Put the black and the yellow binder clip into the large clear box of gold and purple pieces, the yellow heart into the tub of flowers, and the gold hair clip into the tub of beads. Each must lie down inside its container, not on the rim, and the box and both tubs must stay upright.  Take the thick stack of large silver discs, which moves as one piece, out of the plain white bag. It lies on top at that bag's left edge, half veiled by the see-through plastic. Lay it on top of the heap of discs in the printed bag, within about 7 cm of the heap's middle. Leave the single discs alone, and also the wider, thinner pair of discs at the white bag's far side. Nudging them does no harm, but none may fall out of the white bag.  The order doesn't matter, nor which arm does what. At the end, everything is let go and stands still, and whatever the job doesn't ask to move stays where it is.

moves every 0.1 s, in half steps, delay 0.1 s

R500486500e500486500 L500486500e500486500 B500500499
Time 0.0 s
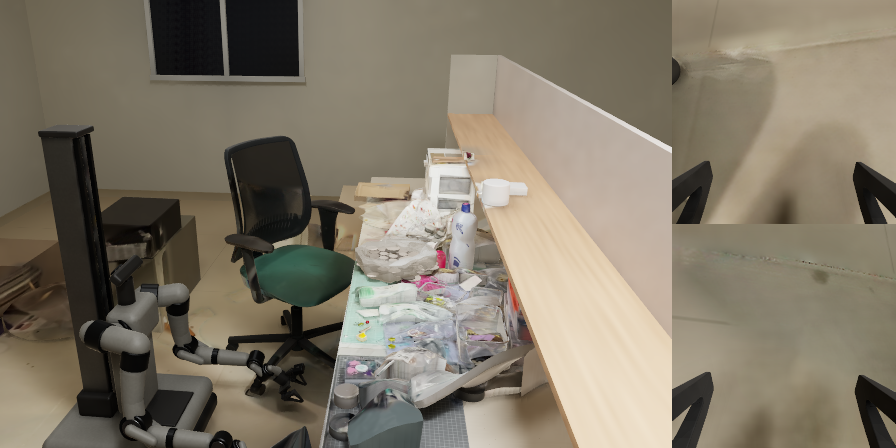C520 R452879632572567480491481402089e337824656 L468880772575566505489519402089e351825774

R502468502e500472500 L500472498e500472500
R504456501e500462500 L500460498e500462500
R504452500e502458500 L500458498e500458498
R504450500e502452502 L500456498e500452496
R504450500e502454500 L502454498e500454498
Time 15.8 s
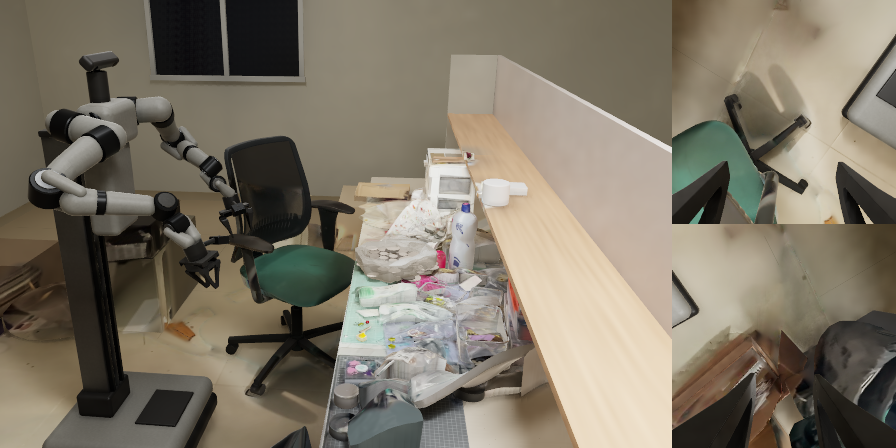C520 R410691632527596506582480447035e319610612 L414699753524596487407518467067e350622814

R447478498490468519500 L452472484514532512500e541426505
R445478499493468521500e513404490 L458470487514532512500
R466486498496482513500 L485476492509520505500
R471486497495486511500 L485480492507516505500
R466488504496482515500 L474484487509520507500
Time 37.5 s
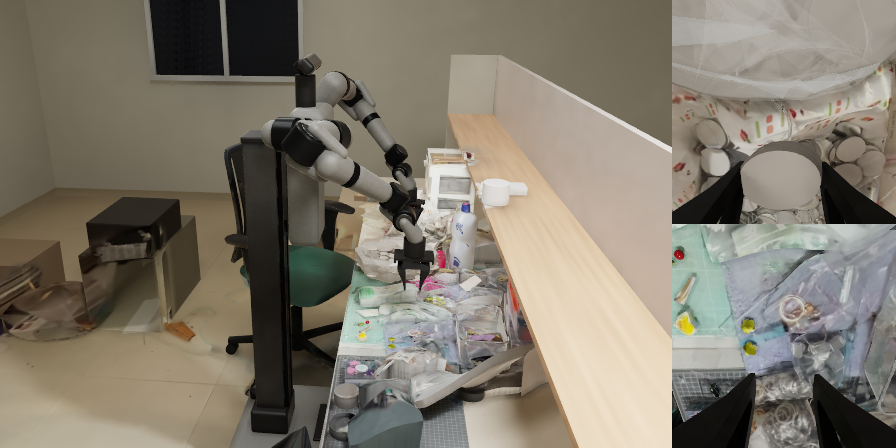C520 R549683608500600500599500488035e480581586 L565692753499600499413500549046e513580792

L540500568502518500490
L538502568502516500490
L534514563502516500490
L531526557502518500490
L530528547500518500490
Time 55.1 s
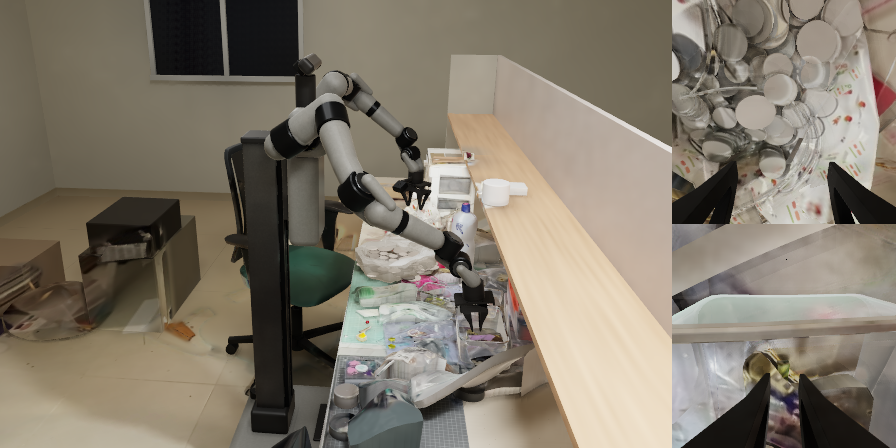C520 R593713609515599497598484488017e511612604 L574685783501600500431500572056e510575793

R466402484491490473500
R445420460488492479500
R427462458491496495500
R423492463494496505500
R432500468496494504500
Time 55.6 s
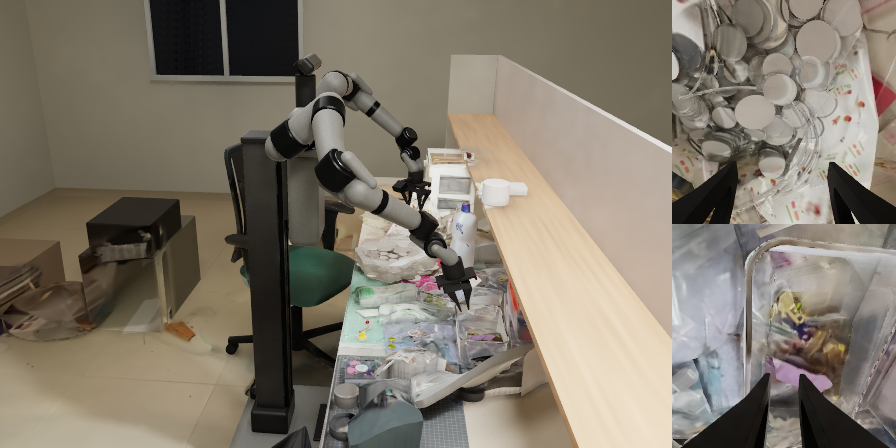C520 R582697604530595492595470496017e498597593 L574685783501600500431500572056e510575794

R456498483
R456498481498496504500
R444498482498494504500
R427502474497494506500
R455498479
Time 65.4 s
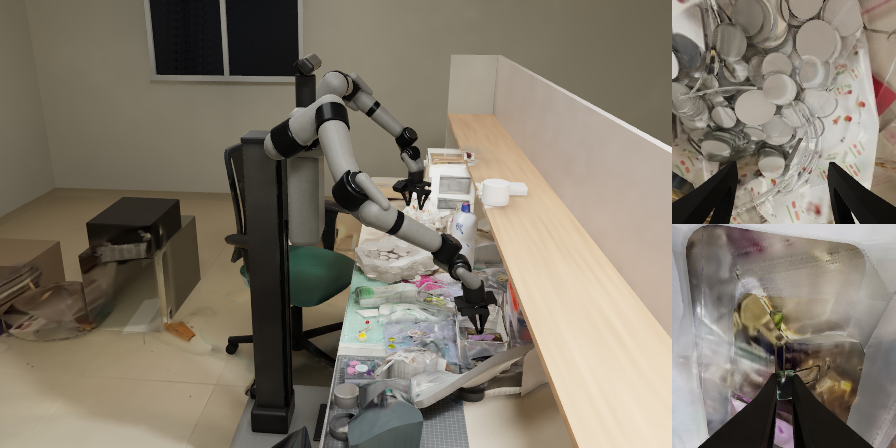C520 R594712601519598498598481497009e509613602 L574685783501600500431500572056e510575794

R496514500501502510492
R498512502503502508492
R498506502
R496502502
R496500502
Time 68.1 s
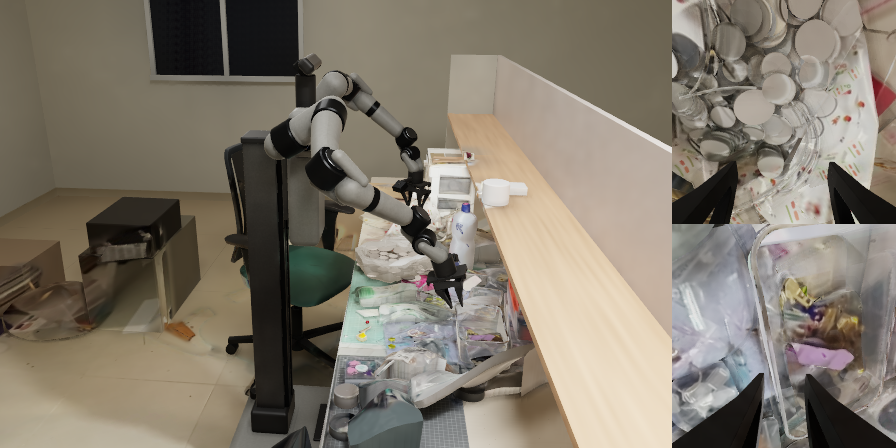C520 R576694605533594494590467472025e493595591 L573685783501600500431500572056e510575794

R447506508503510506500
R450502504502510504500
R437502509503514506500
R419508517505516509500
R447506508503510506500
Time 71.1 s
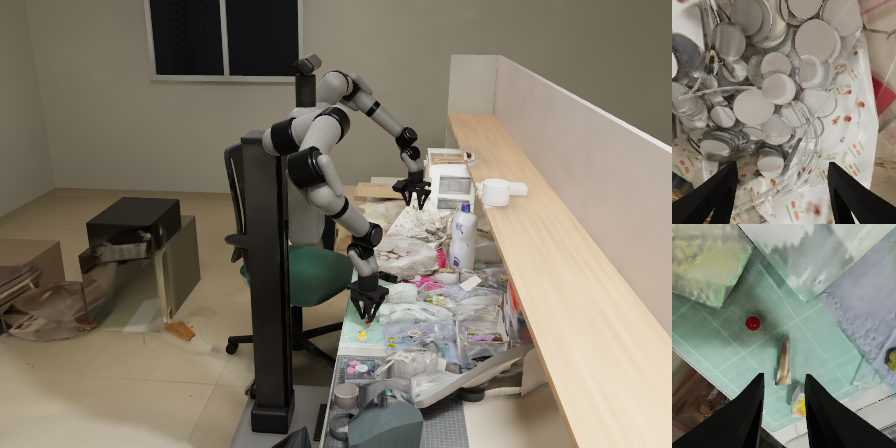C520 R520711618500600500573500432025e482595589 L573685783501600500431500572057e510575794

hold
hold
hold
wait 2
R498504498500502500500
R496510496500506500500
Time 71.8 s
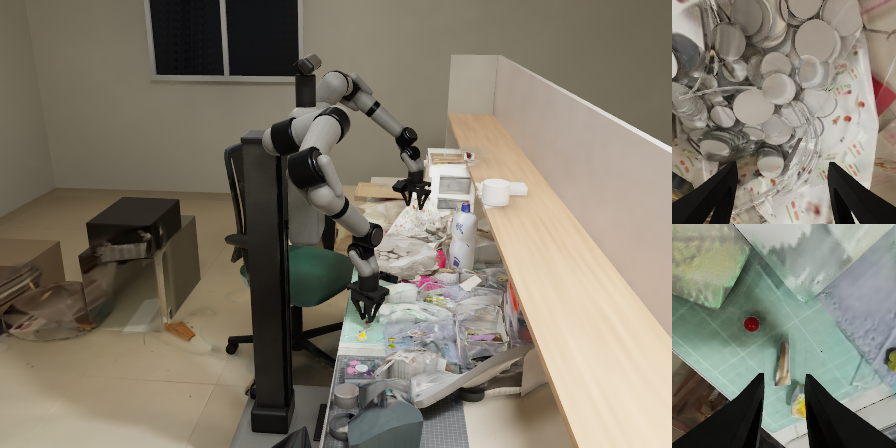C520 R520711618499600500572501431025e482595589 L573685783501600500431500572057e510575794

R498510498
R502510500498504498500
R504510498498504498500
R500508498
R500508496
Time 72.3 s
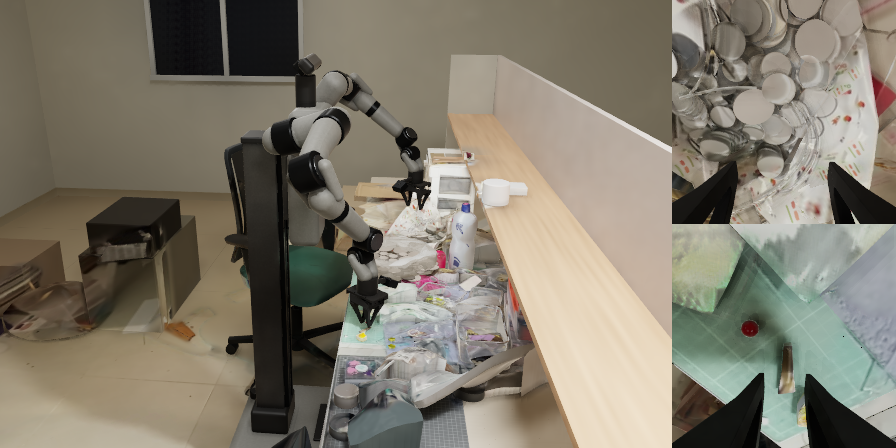C520 R519714618498600500569501428025e483598589 L573685783501600500431500572057e510575794

R502510498
R504508498
R504508500
R506510497
R506508497
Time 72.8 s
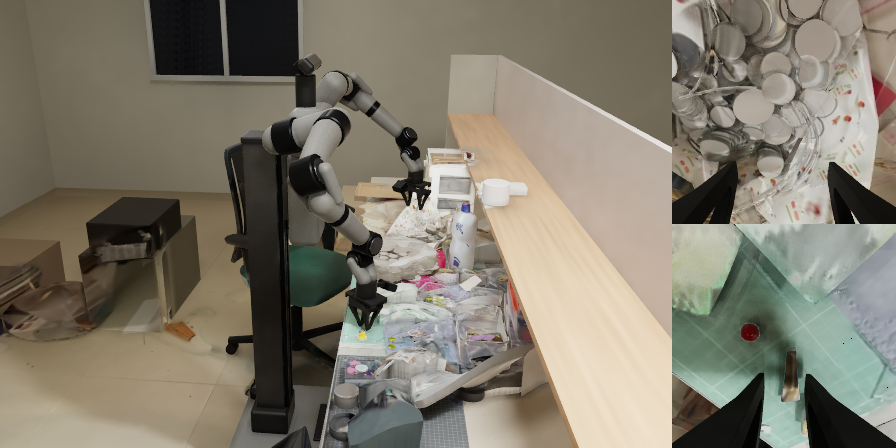C520 R518717618498600500569502427025e483600589 L573685783501600500431500572057e510575794

R506502497
R508498497
R507498495
R506498495
R506498497
R504498498
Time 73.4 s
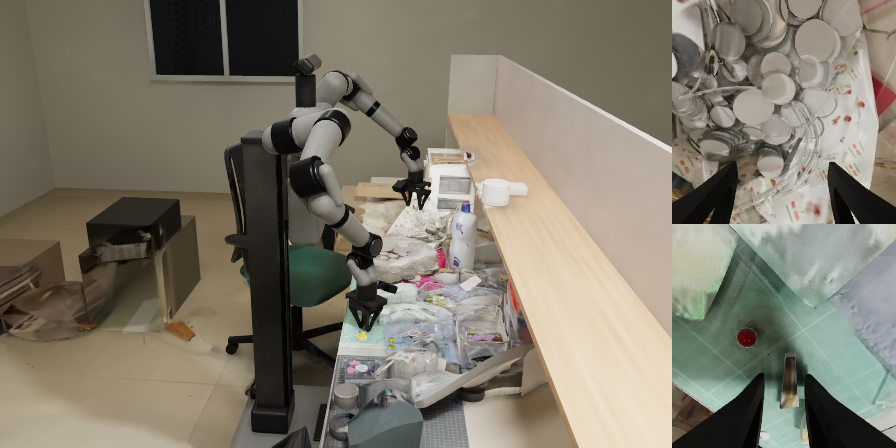C520 R519718618498600500569501428025e483600589 L573685783501600500431500572057e510575794

R504498498
hold
hold
R502500500
hold
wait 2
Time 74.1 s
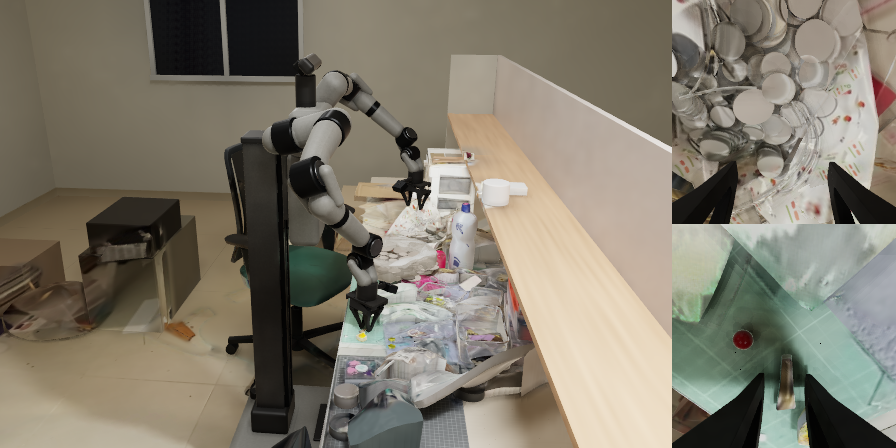C520 R519718617499600499569500428025e483601590 L573685783501600500431500572057e510575794

R500500500500502500475
R498500500500502500475
R498500500502500500488
R496500502502500502492
R496500500500502502492
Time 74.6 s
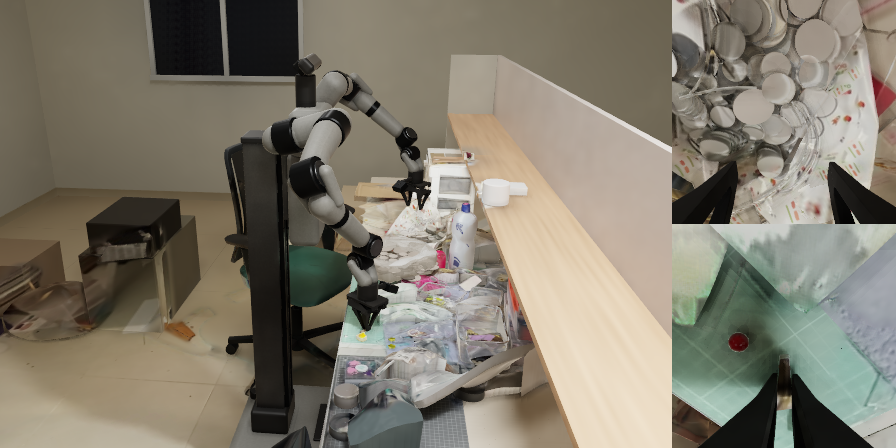C520 R520718617500600499569500428009e483600589 L573685783501600500431500572057e510575794

R494500501500500502492
R498452500500496498492
R498406500500490496492
R535398506497486490492
R564420511492486487492
R575458525494486487492
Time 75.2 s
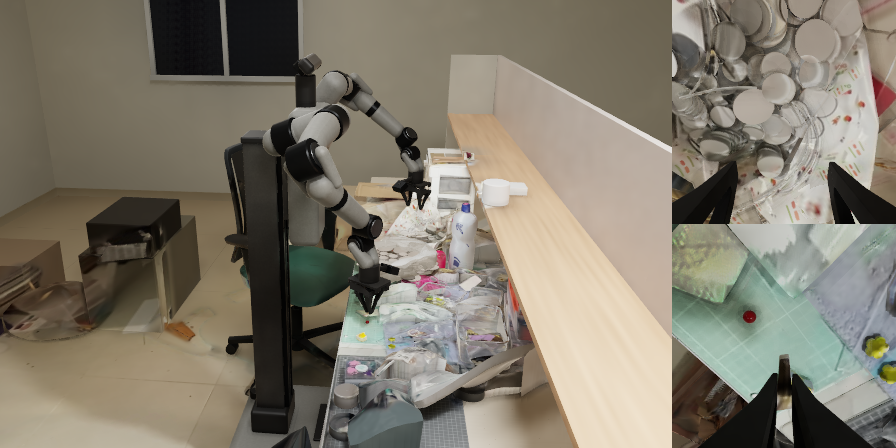C520 R524702618504600497574495433009e482591589 L574685783501600500431500572057e510575794

R578484533499488488492
R578496533499490490492
R550496516497494494492
R550494518497494492492
R561496519497494492492
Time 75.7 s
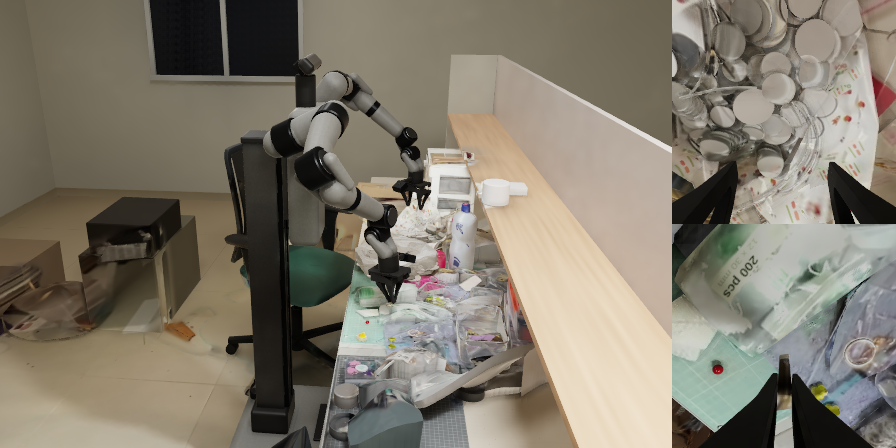C520 R539701624511599496578489438009e488597590 L574685783501600500431500572057e510575794

R580496527497492488492
R555494520497494492492
R549496521499494492492
R561496519497492490492
R577494525497492488492
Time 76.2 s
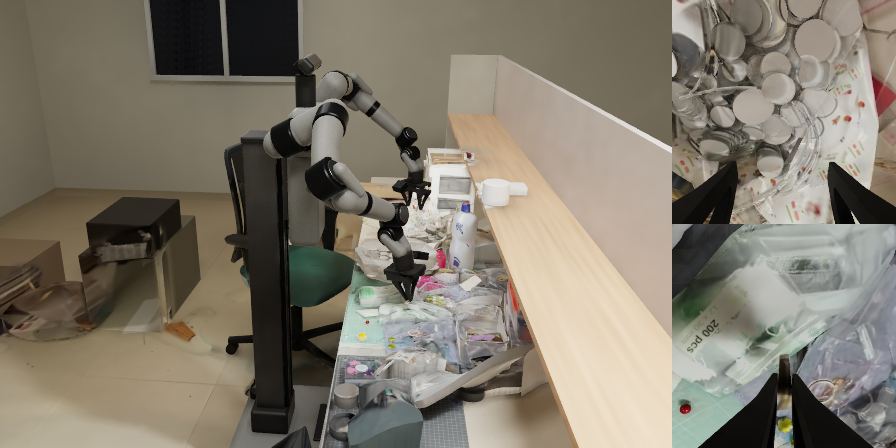C520 R553702629518598495580482443009e494603593 L574685783501600500431500572057e510575794

R553492520499494492492
R552492518497494492492
R563496519495492493492
R576494530497490490492
R549492523499494492492
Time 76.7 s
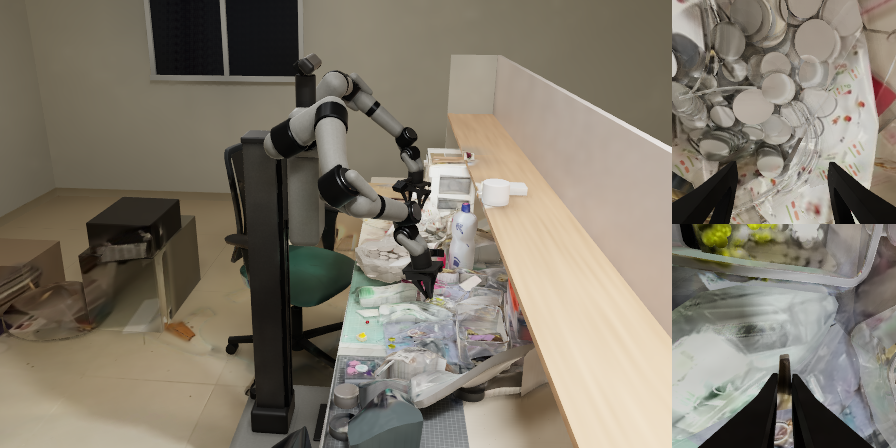C520 R569701634525597494582475448009e501609597 L574685783501600500431500572057e510575794

R547494521499494492492
R561496521497494492492
R576494530497492490492
R553490526499492492492
R551492524499492492492
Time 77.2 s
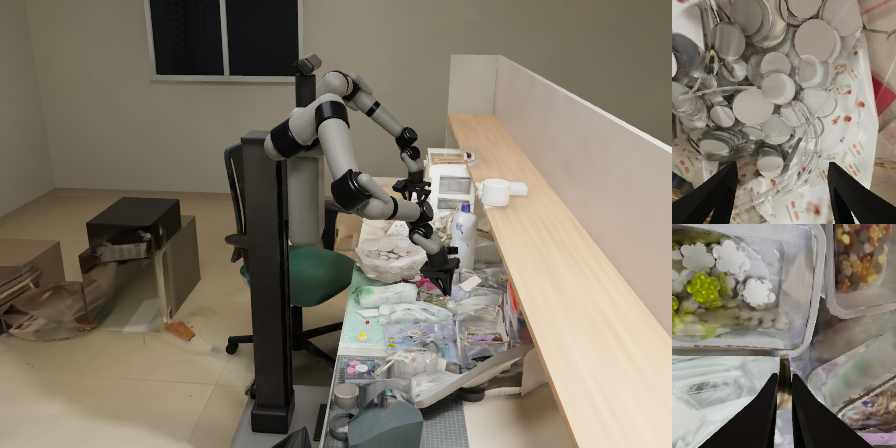C520 R580702639530595493583470452009e508612603 L573685783501600500431500572057e510575794

R563496521497492490492
R576494530497492488492
R550490529499494492492
R551492524499494492492
R565494523499492490492
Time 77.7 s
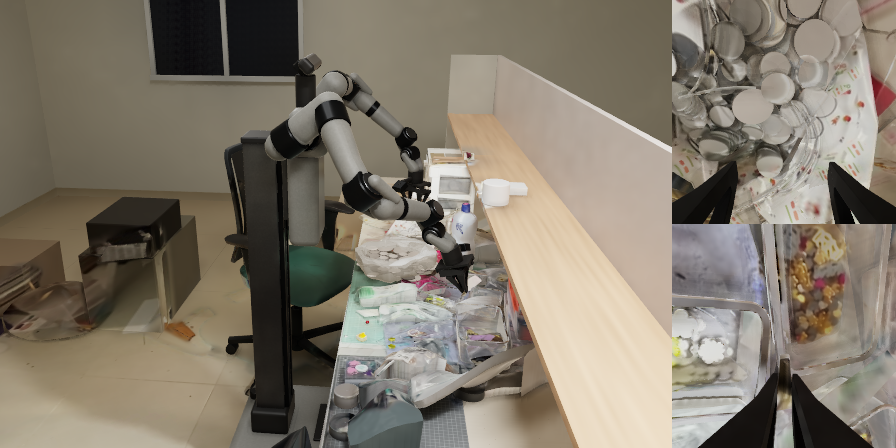C520 R593702643537593493583464457009e515615609 L573685783501600500431500572057e510575794

R576492528497490488492
R551488526499492492492
R537508520500494502492
R534524512501494510492
R534524512499494510492
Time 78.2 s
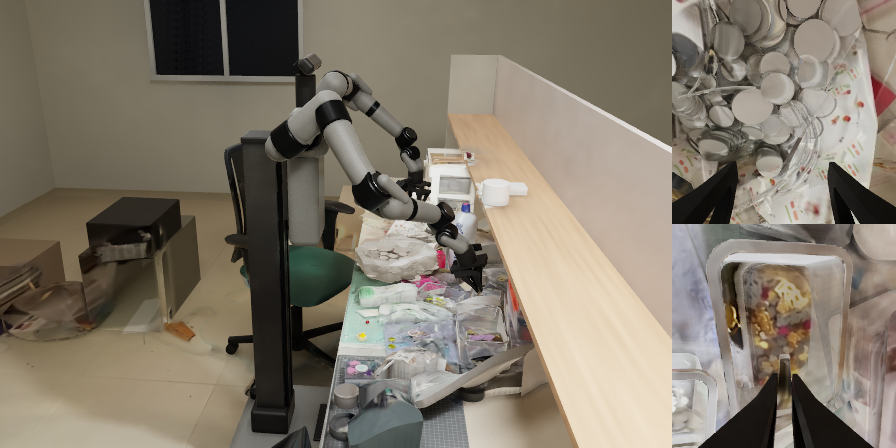C520 R605707647537593494585463463009e522617617 L573685783501600500431500572057e510575794

R526504517500494504492
R516504514503496506492
R509512505501496508492
R506512499499496508492
R505508506501496508492
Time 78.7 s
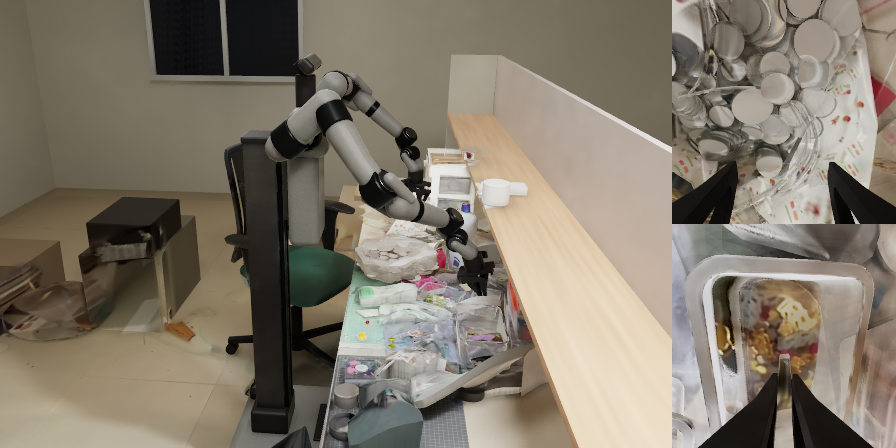C520 R608711648530595496589471466009e526618624 L573685783501600500431500572057e509575794

R509506505501498506492
R508506503500498504492
R507506505501498506492
R504506504501498506492
R506500503
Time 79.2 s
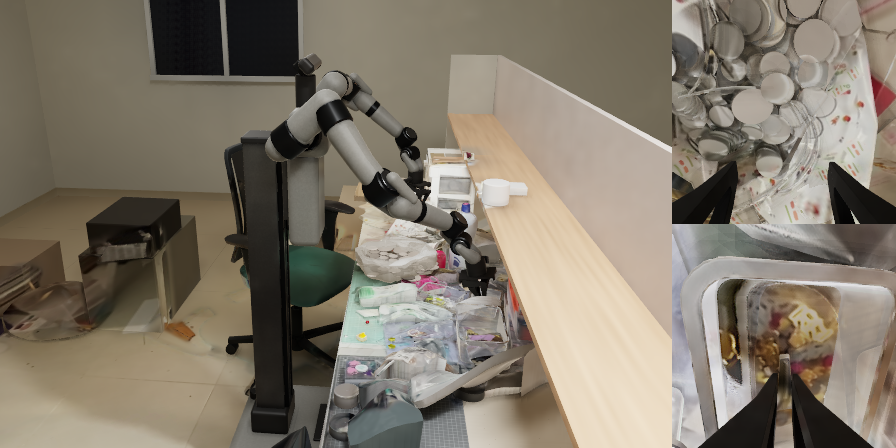C520 R608715649524597497591476466009e528618627 L573685783501600500431500572057e509575794

R506494503
R506494501
R506494501
R504494502
R504494502
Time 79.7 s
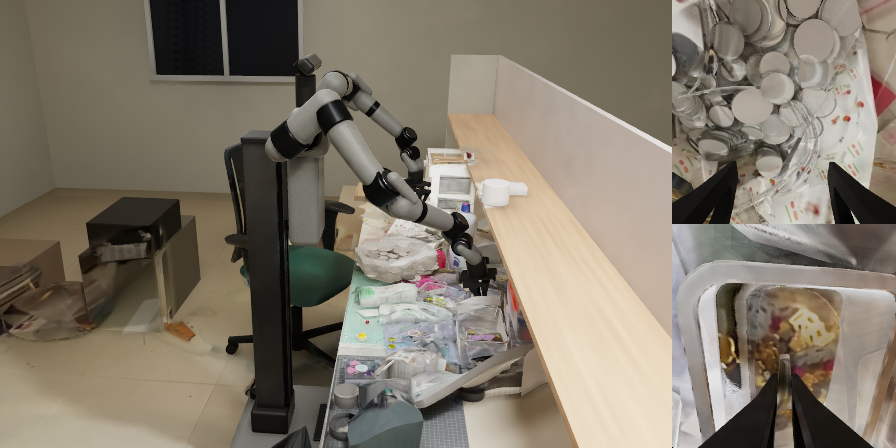C520 R608715649524597497591477467009e529618628 L573685783501600500431500572057e509575794

R504494502
R504494502
R502496502
R502496502
hold
hold
R500498500500500500514
R500498500500500500513
R500498500500500500511
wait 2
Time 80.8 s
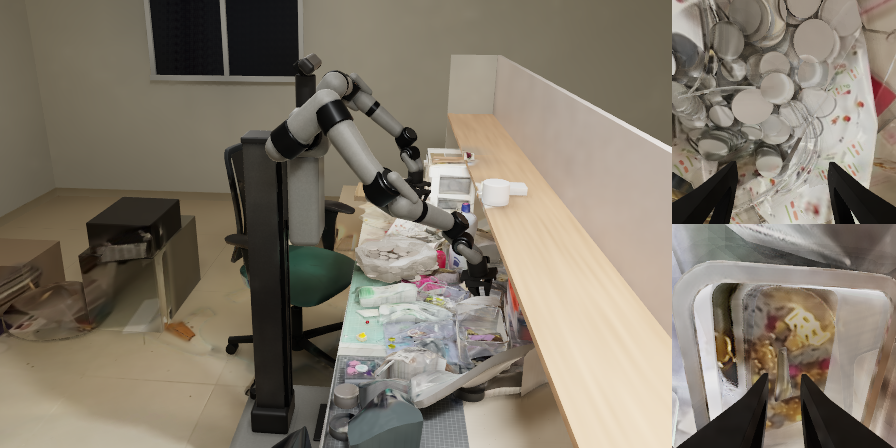C520 R609715649524597497591476467020e528617626 L573685783501600500431500572057e509575794

hold
R488456499498504486500
R478412501499510470500
R456424483500512478526
R437462457497512494526
R435484455498512500514
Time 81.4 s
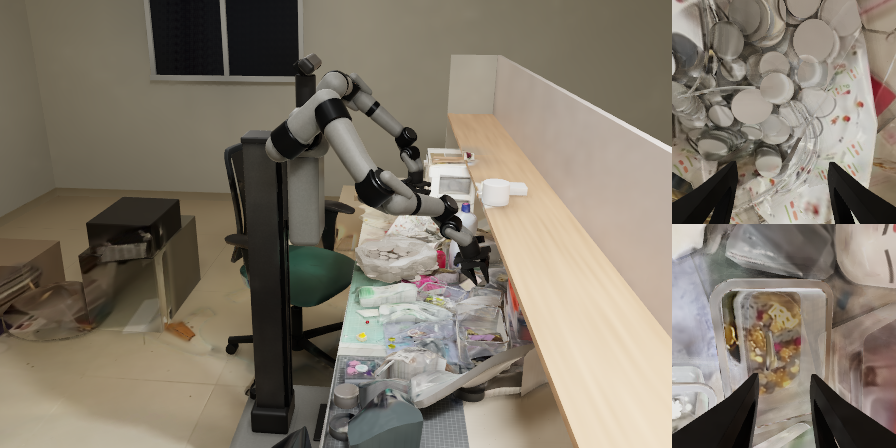C520 R605699650539592496585463462037e522615616 L573685783501600500431500572057e509575794

R429494464500510504500
R428500468503508508500
R425502458501510510500
R450504467499508508500
R449504474501506508500
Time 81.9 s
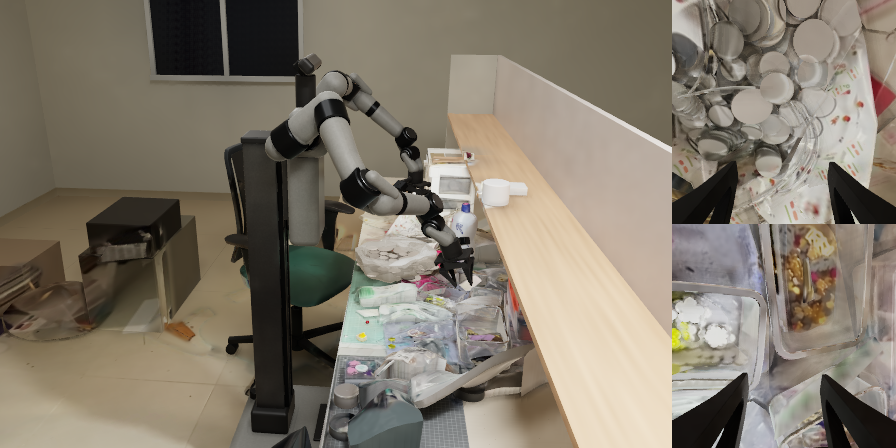C520 R589697641534594494583467455044e512611604 L573685783501600500431500572057e509575794

R437500473503508508500
R423502460501510510500
R450504467499508508500
R452500471501508506500
R442496472503508506500
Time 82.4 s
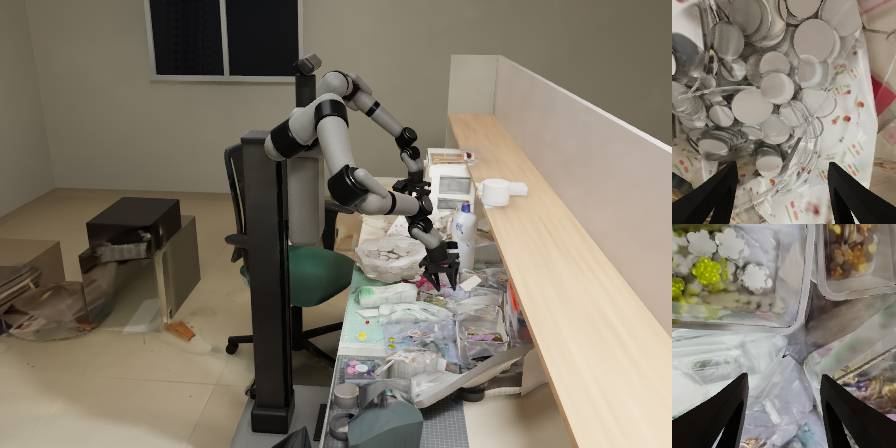C520 R577697636529596494582472451044e505608599 L573685783501600500431500572057e510575794

R423500462503508510500
R450502469501506508500
R455500473501508506500
R441498475503508508500
R423498465503510510500
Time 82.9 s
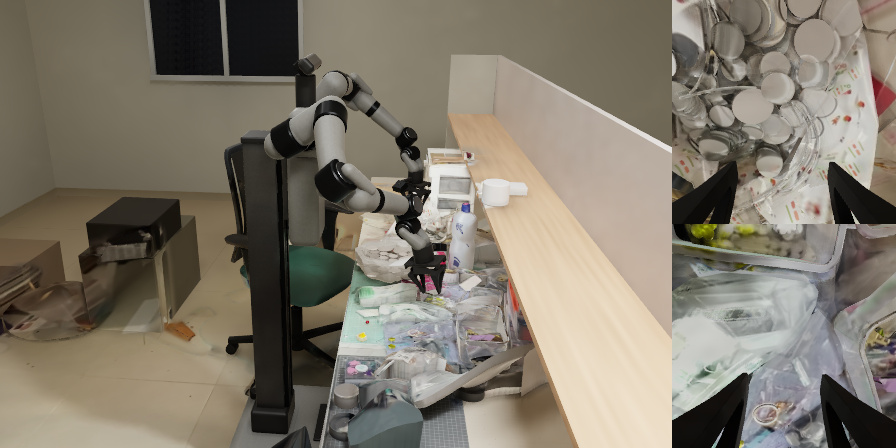C520 R562696629522597495581479445044e497603593 L573685783501600500431500572057e510575794

R449500474501506506500
R451500477501506506500
R441498477503508508500
R423498465503510510500
R449500474501506506500
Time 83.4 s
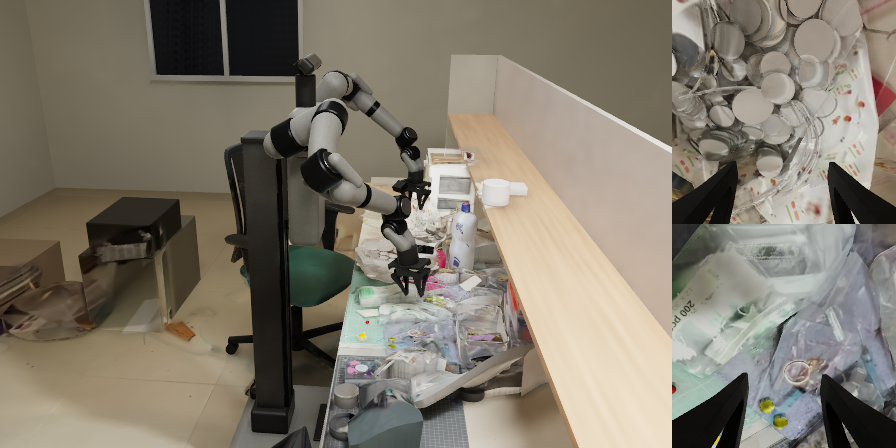C520 R550694621518598495578483440044e489595590 L574685783501600500431500572057e510575794

R445502476501506508500
R435500477503508508500
R417498465501510512500
R445500476501506508500
R449498480503506508500
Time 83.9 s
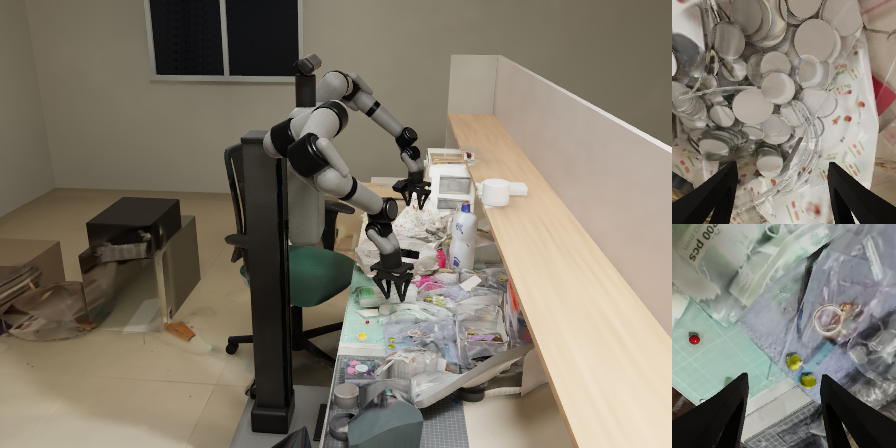C520 R537694614512599495576488436044e482585589 L574685783501600500431500572057e510575794

R437498479505508509500
R416498468503510512500
R443500480501508508500
R448514484501510510500
R444526482505510509500
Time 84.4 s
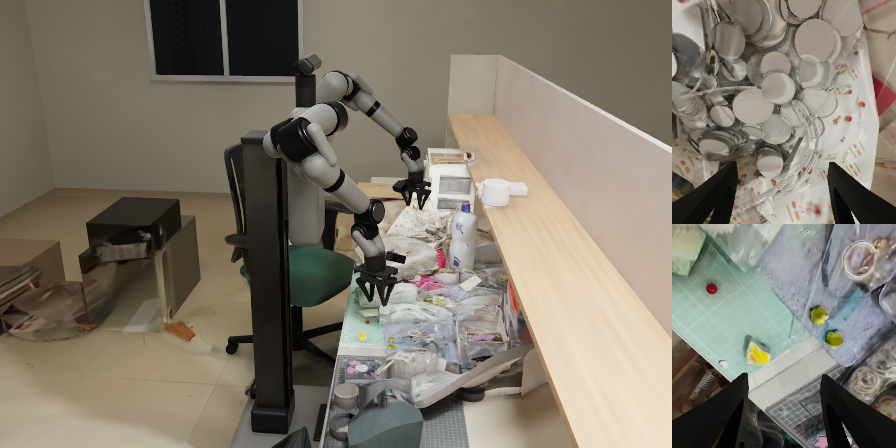C520 R526694610507600497573493432044e477578589 L574685783501600500431500572057e510575793

R432532474503512512500
R453520477499508508500
R479526496500506504500
R490534501502506504500
R490538503502506504500
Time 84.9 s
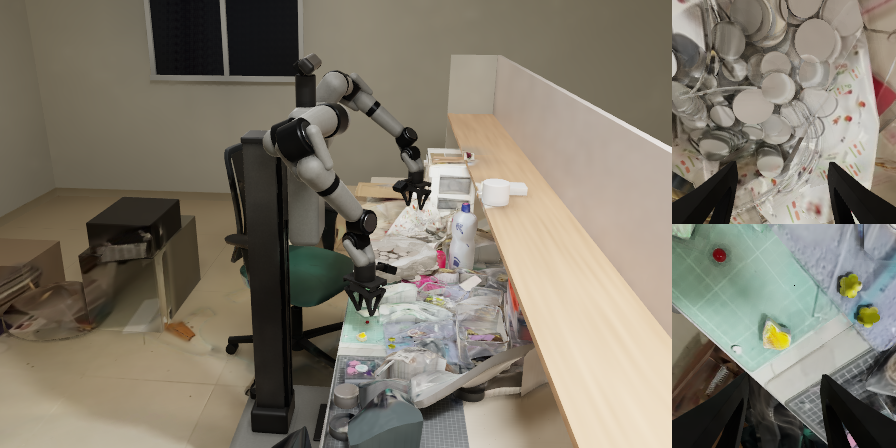C520 R516701606501600498569498428044e477580589 L574685783501600500431500572057e510575793

R495530505502506502500
R498524502
R496518500
R496516502500504502500
R498516500
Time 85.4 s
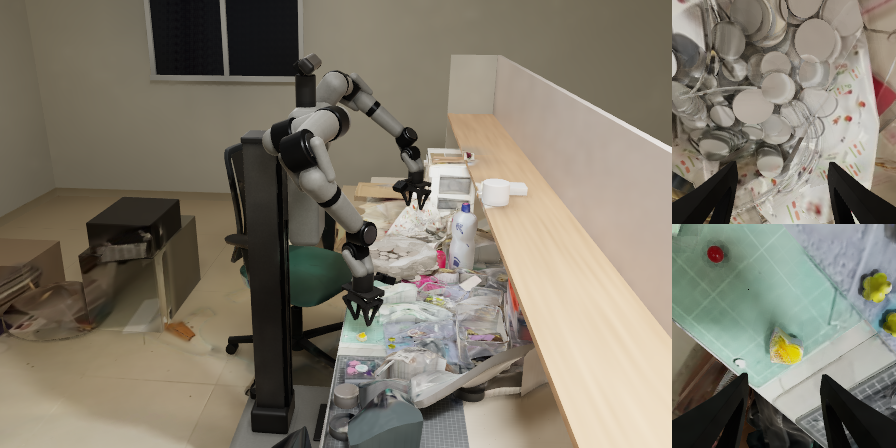C520 R516707607500600500567500426044e478585588 L574685783501600500431500572057e510575793

R498516500
R494516499500504502500
R496510498
R496504498
hold
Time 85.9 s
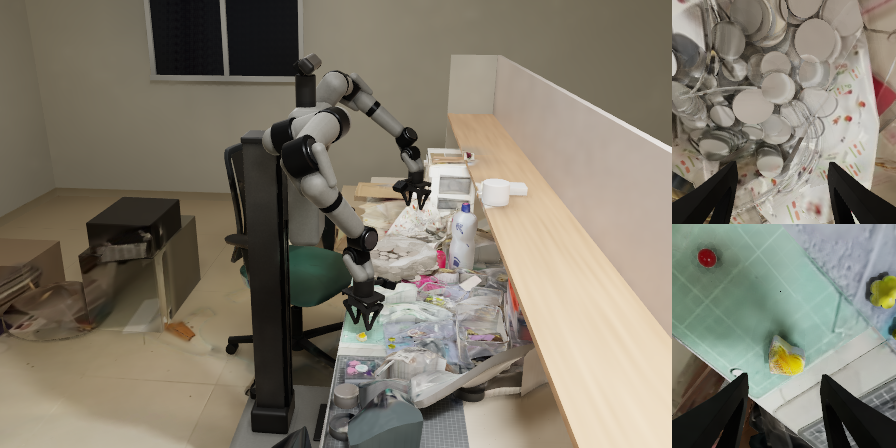C520 R516710607500600500567500425044e479588588 L574685783501600500431500572057e510575793

hold
hold
hold
hold
R500504498
R502510496
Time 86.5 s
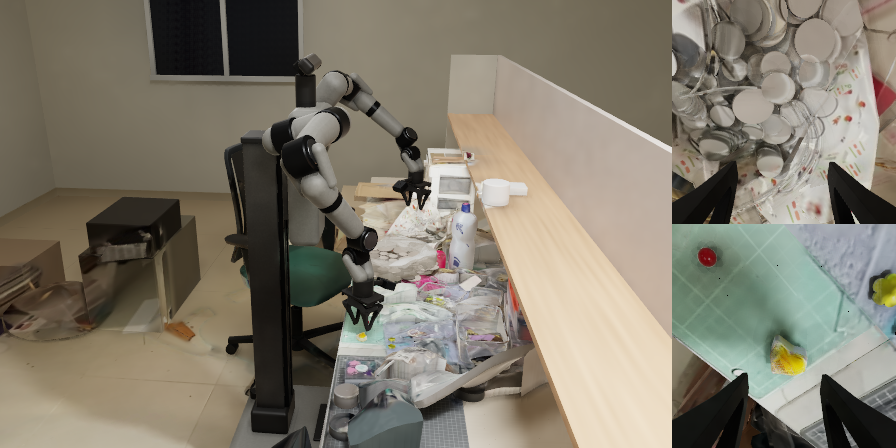C520 R516710607499600500566500425044e479588588 L574685783501600500431500572057e510575793

R502510496
R502510500
R502512500500500498500
R500512500
R500512500
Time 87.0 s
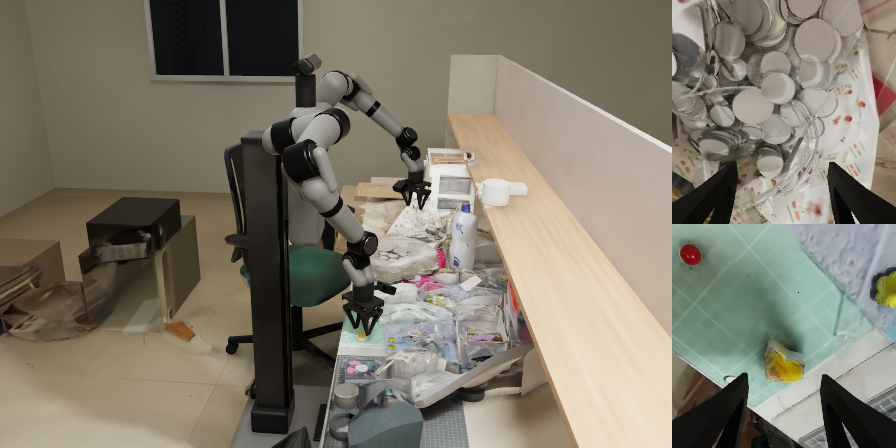C520 R515713606499600499565500424044e480591588 L574685783501600500431500572057e510575793

R502512500
R504510500
R502510500
R504512500
R504510500
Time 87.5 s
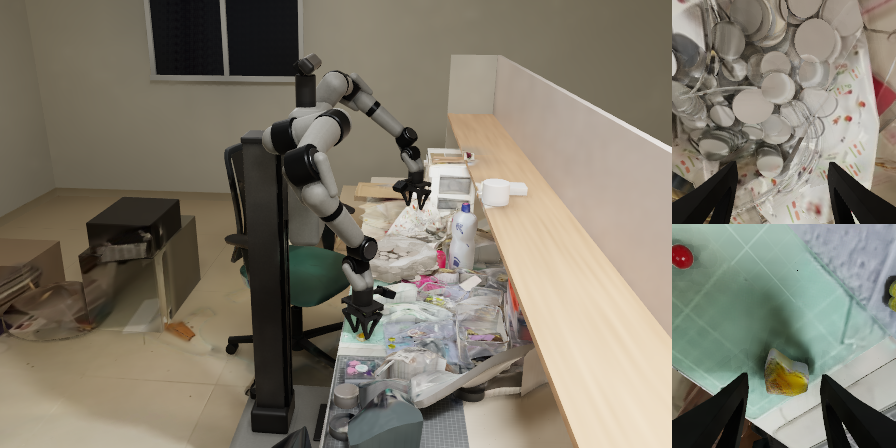C520 R515717606499600500565500424044e480593588 L574685783501600500431500572057e510575793

R504504500
hold
R504498498
R504498498
hold
hold
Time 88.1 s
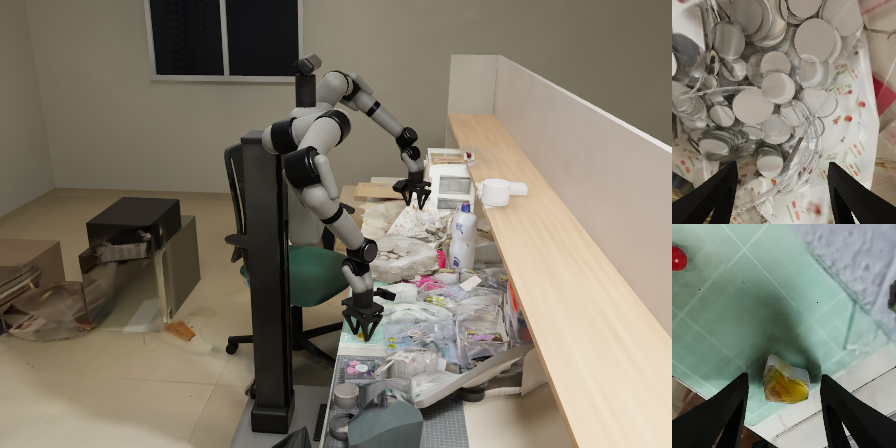C520 R516717606499600500565500424044e480595588 L574685783501600500431500572057e510575793

hold
hold
R500498500500500500460
R500498500500500500460
R500498500500500500470
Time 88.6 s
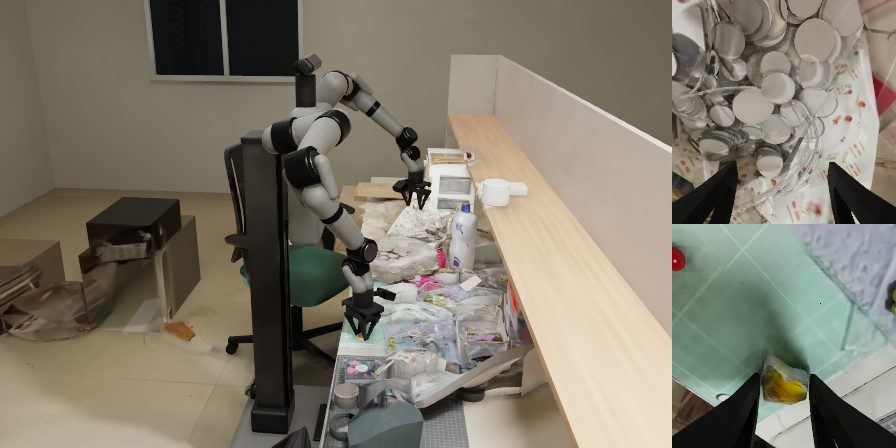C520 R516717606500600499565500424028e480594588 L574685783501600500431500572057e510575793

R500498500500500500475
R500498500500500500475
R500498500500500500475
R500452500500496500490
R500406502500492500490
R530406519498490498490
R550434534498490500490
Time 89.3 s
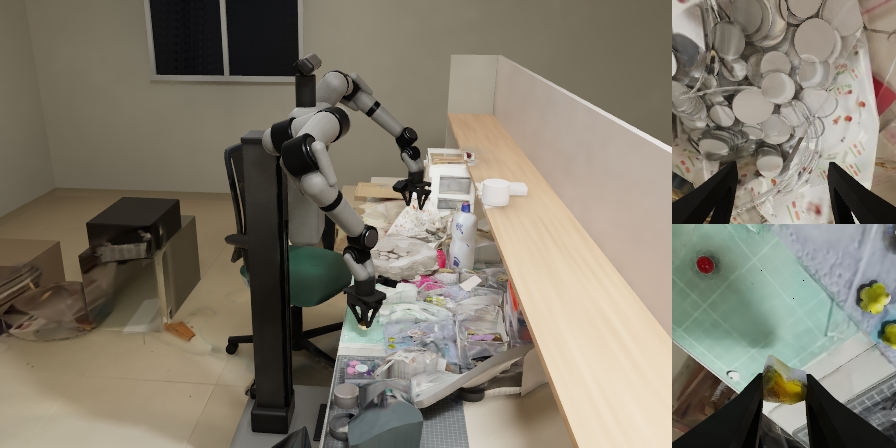C520 R519704606502600497568497427025e480588588 L574685783501600500431500572057e510575793

R561468557502490500490
R565488559504492500490
R559498554502492500490
R530500537
R534500534
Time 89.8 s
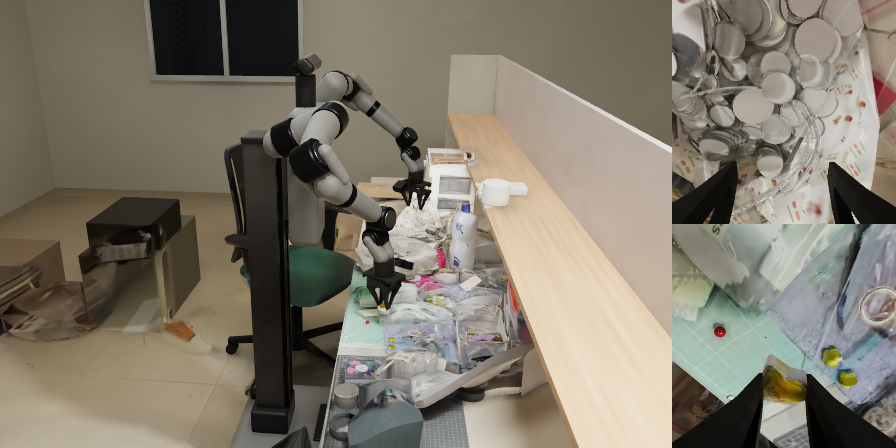C520 R533701619503600499574497433025e485592589 L574685783501600500431500572057e510575793

R544500535500496502490
R561498553504494500490
R534498536
R536500532500496502490
R544500535498494502490
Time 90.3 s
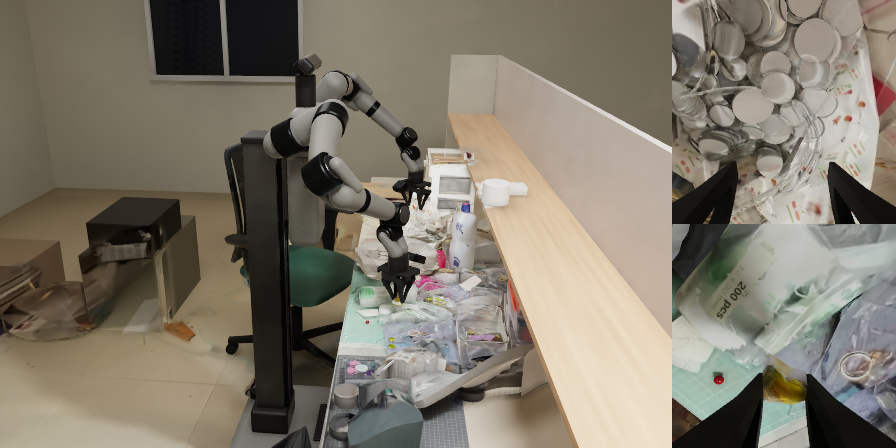C520 R542701626503600499576497435025e491600591 L574685783501600500431500572057e510575793

R562498551502492498490
R538496536
R536498532500496502490
R542500535500496502490
R558498552502492500490
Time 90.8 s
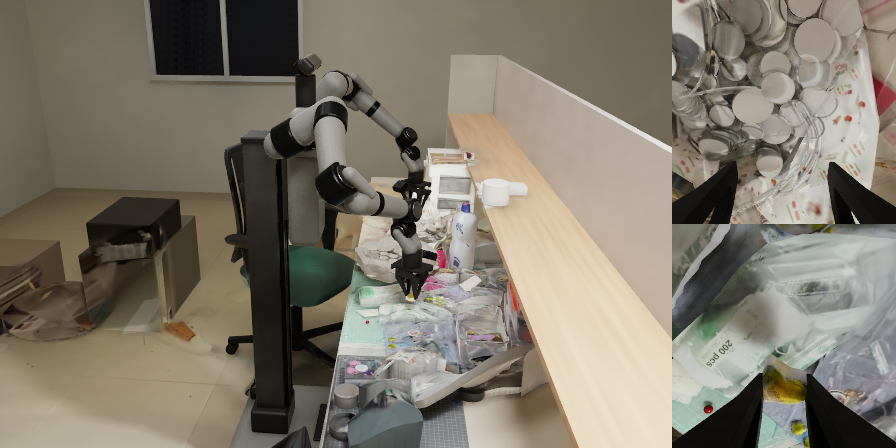C520 R554701634503600498578496438025e500607596 L574685783501600500431500572057e510575793

R536498536
R538496534
R541500538500496502490
R552500552500492500490
R534496536500494500490
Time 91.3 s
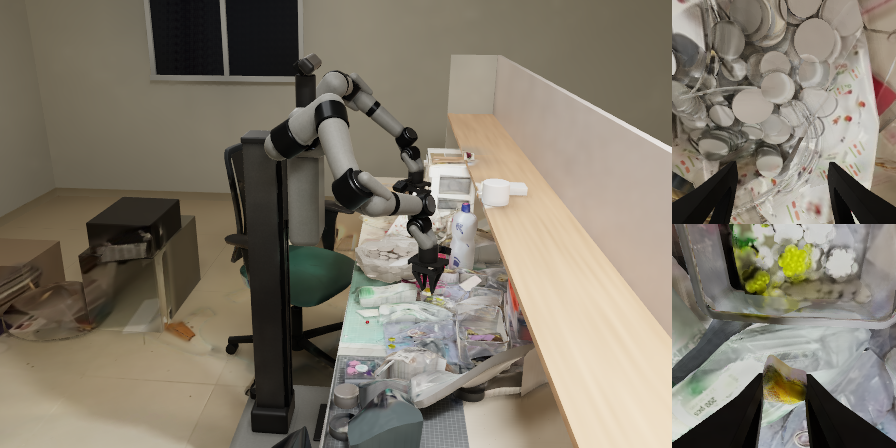C520 R569701644506600499581495442025e510611604 L574685783501600500431500572057e510575793

R526506535500494504490e536496532
R530516531500494504490e540496536
R537512538502494502490
R530506537502494500490
R512506521
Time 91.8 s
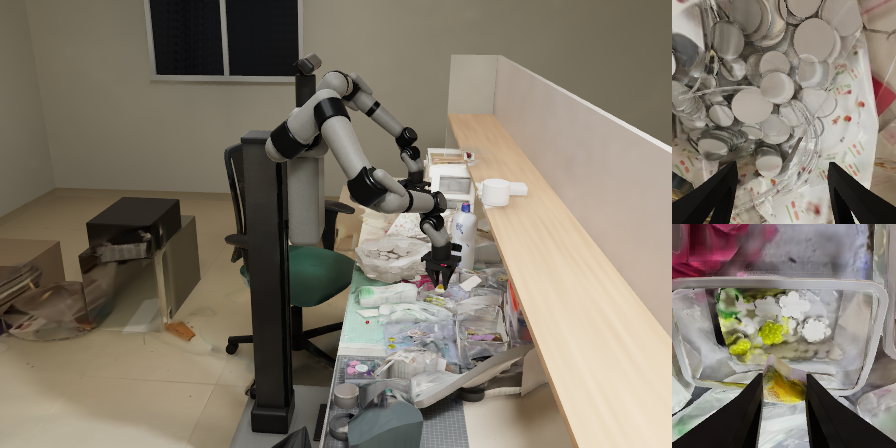C520 R578703651506600499583494445025e519612611 L574685783501600500431500572057e510575794

R499514510
R496522504500496504490
R494524505
R493520507
R495516509500496502490
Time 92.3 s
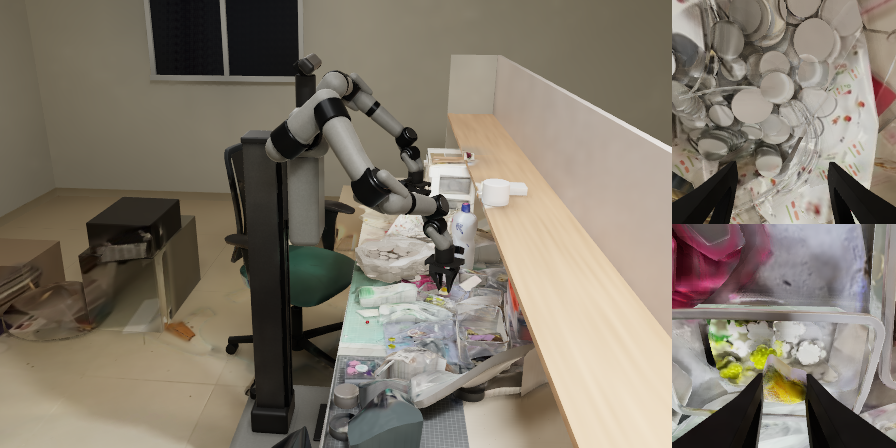C520 R579707652506600499584494446025e521614614 L574685783501600500431500572057e510575794

R493518507
R491520505
R493520505
R491512505
R491506505
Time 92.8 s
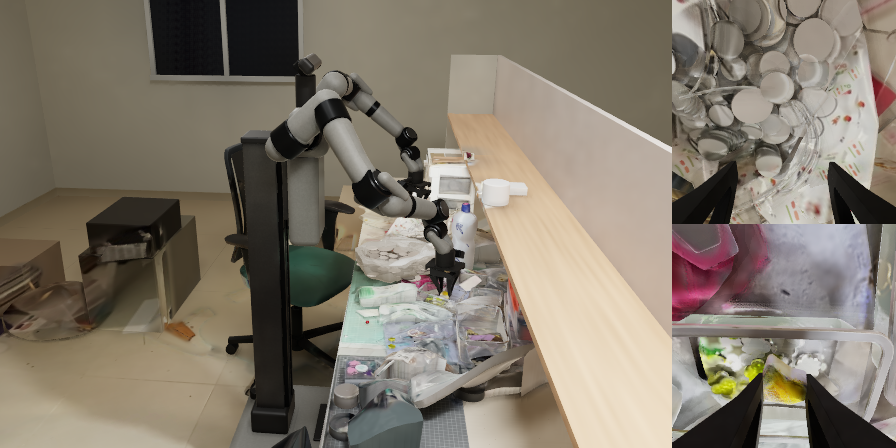C520 R580710653506600498585494447025e521615616 L574685783501600500431500572057e510575794

R491504505
R491504505
R490504503
R490504503
R492502503
R496500502
